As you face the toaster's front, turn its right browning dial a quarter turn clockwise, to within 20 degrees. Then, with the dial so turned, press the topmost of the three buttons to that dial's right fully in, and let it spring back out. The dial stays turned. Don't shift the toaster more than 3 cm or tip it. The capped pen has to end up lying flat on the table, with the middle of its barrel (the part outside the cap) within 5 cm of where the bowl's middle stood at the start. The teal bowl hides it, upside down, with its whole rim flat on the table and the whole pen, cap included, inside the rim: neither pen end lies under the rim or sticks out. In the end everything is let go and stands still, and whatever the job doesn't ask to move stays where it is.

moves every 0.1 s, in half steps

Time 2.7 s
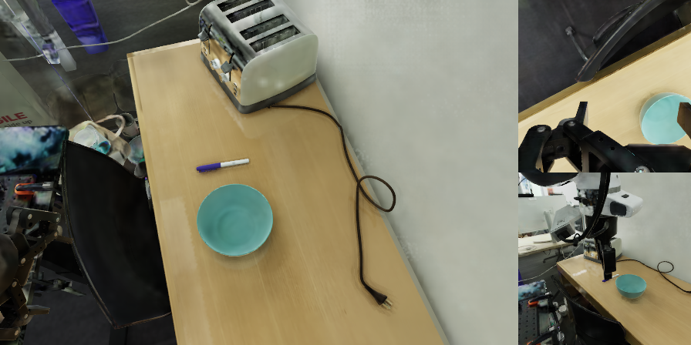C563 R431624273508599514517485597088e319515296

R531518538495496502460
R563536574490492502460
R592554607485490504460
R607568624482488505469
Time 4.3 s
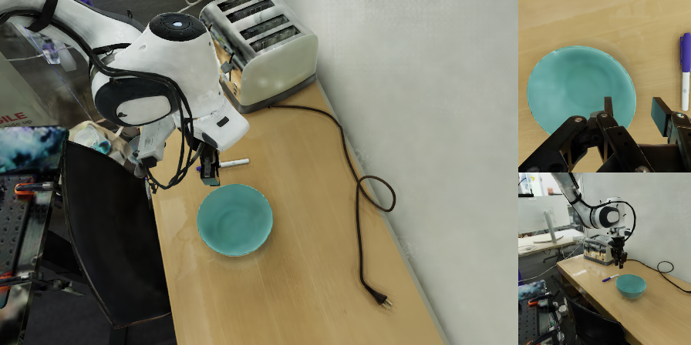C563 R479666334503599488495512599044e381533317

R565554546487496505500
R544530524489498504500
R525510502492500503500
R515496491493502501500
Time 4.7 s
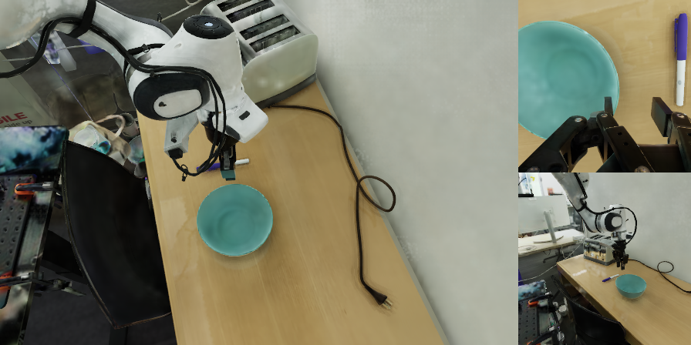C563 R485672340502599485493515599044e388541321

R507492490493502501500
R505494489493500501500
R501496492
R501500494
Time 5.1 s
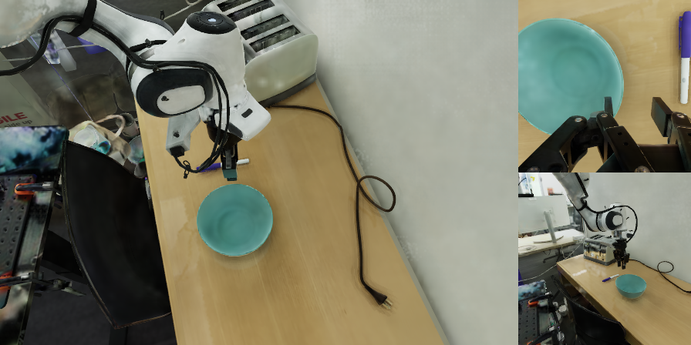C563 R486671338501599483493517598044e389541321

hold
hold
hold
hold
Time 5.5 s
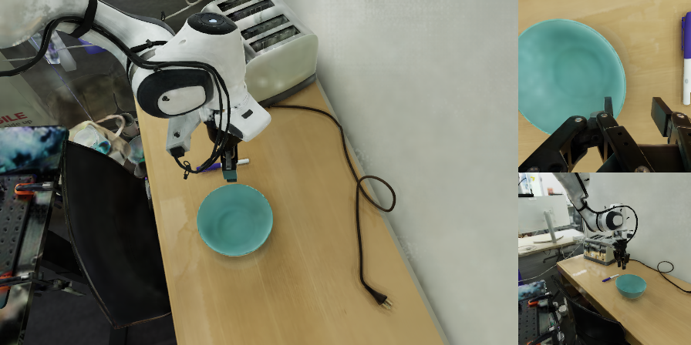C563 R486671338501598482493518598044e389542321

hold
hold
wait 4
R502528496
R502558490
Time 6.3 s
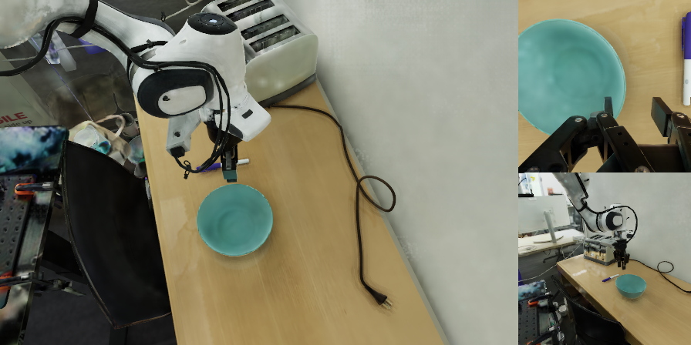C563 R485672338501598482493518598044e389542322

R504558491
R509566491
R510566491
R511548496
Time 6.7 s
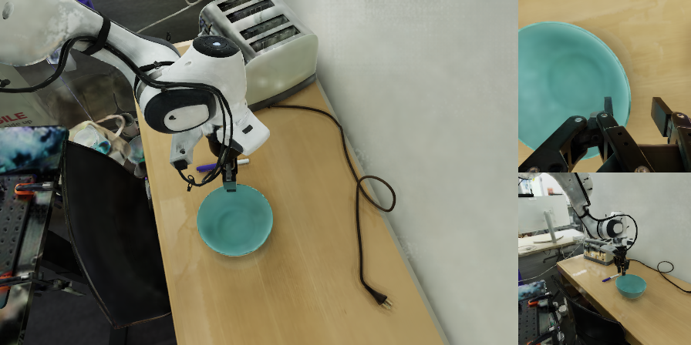C563 R485681336500598481493519598044e392546323

R511540496
R510536498
R512524499
R509516500
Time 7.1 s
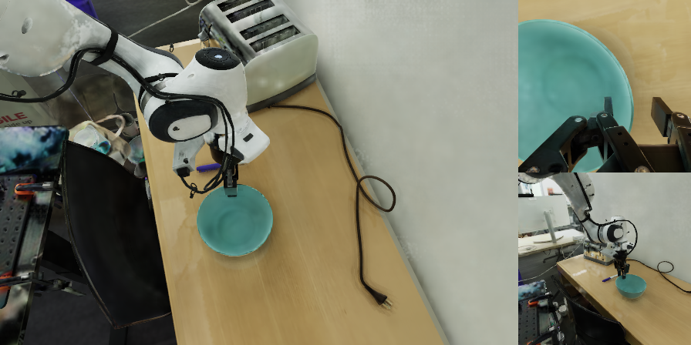C563 R485686335500598481493519598044e394549323

R509508500503500497460
R508502501503500497460
R508500501503500497460
R506502501503500497469
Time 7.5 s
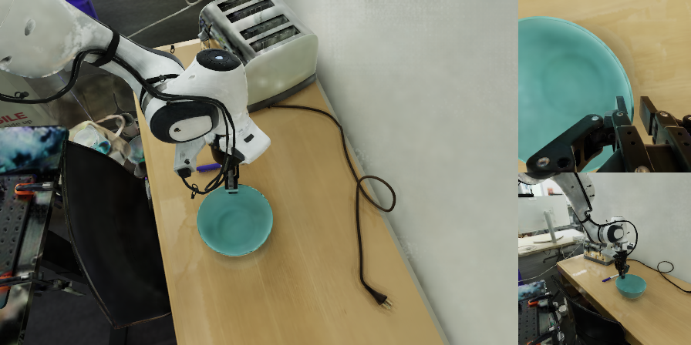C563 R486687335500598481493519598016e395550323

R504502500503500497479
R503504499503500499489
hold
R497504503
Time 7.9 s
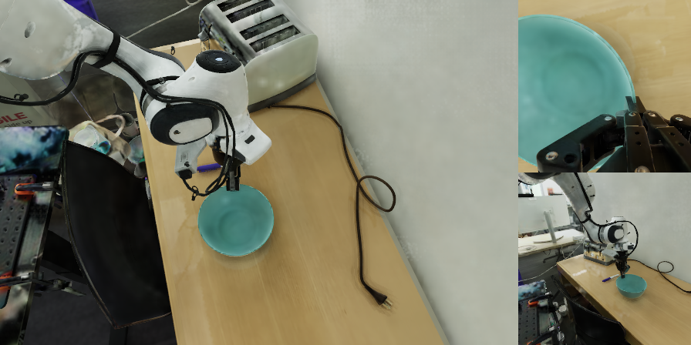C563 R487687335501598482493518598003e395550323

R496504505
R496504505
R496504505
R497504503
R497502503
R497488503
R497472503
R497458503
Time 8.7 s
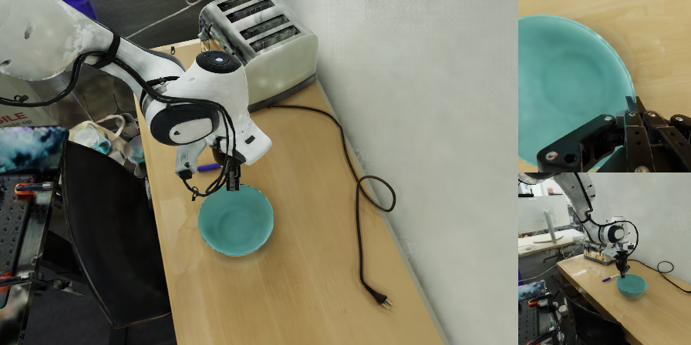C563 R487686335501598482493518598003e395549322

R497444503
R496446500
R493454497
R487464494
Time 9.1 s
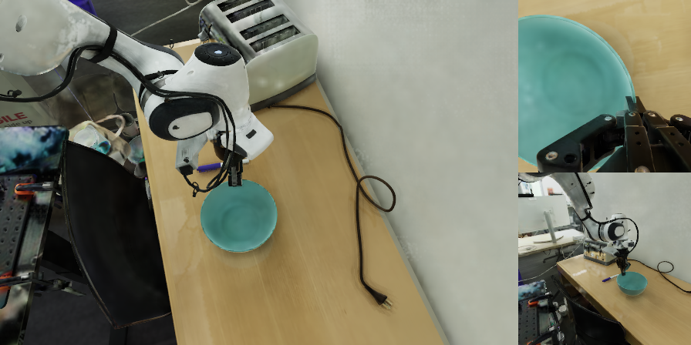C563 R488683336503599483493517598003e394548322

R484472493
R482474492
R482474492
R485476493
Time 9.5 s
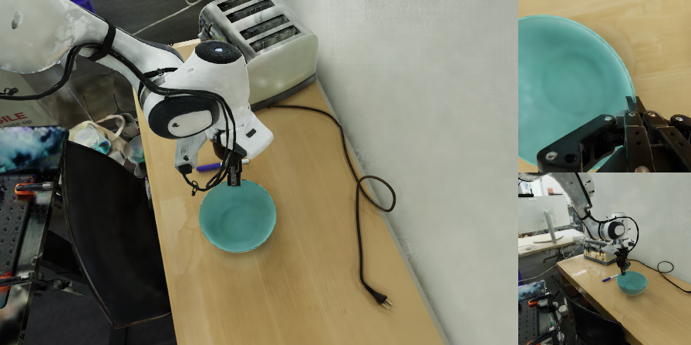C563 R487681336502598483493517598003e393547322

R488480497
R492488499
R494496499
R497504503
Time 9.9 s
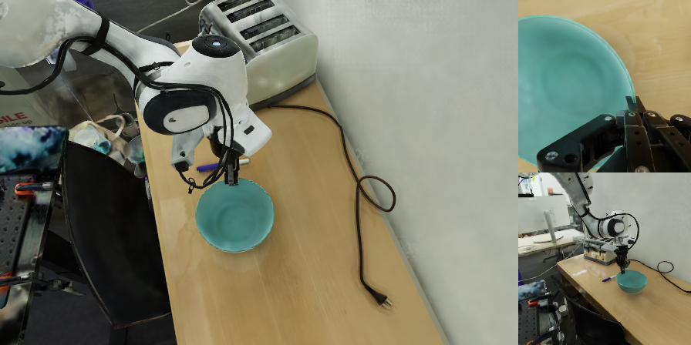C563 R486679335501598482493518598003e392545321

R499506502
R503506503
R505504504
R505502504
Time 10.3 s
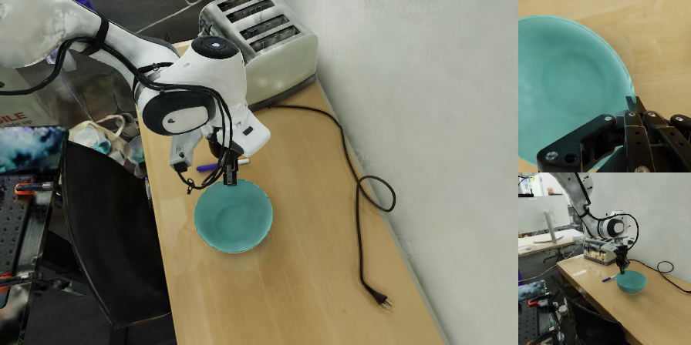C563 R485679335500598482493518598003e392545321

R505502504
R505502502
R506502501
R506502501
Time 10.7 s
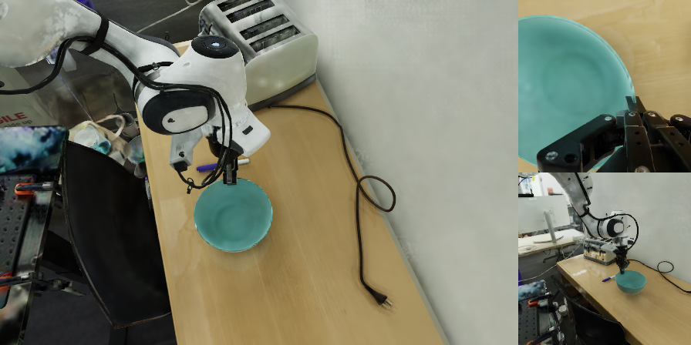C563 R485679335500598483493517598003e392545321

R507502499
R507502499
R507502499
R507502499
R506502501
R504504500
R504504502
R502504501
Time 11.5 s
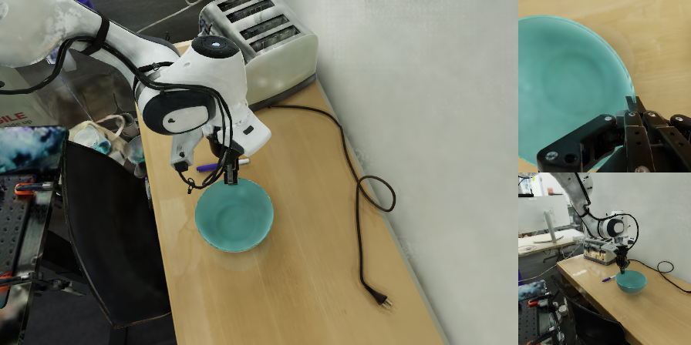C563 R486679335501598483493517598003e392545321

R502504501
hold
R529496465
R557490431
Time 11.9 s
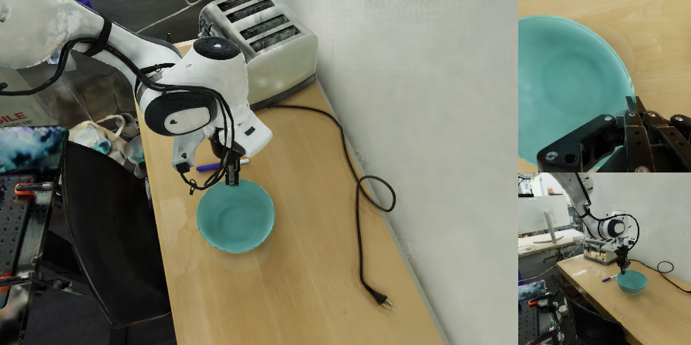C563 R487679335501598483493517598002e392546322

R582488401
R592490383
R593500380
R593508384
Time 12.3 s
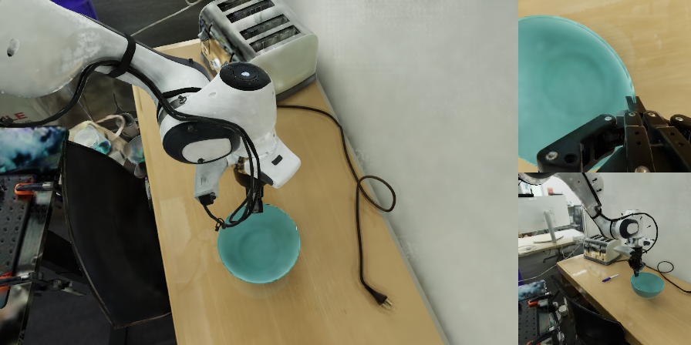C563 R499677319503598482493518598002e397550316

R589520395
R587528403
R573540421
R561548437
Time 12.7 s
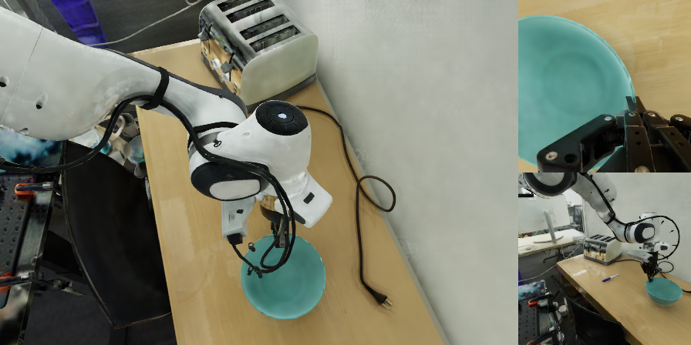C563 R512680302503598482493518598002e404561310

R539546463
R523538482
R511526494
R503514497
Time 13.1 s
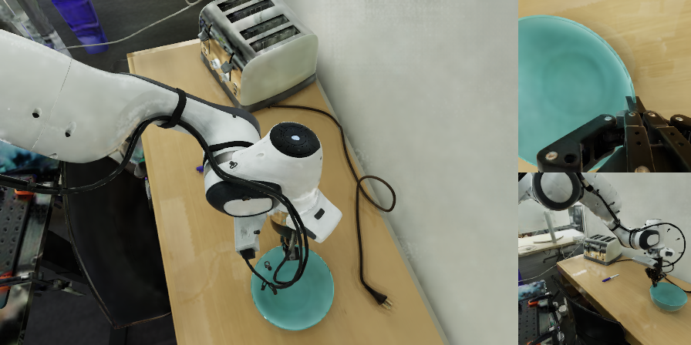C563 R517686299503598482492518598003e407569308

R499504497501504503540
R497504497503502503540
R495504498503504503538
R495504498503504503529
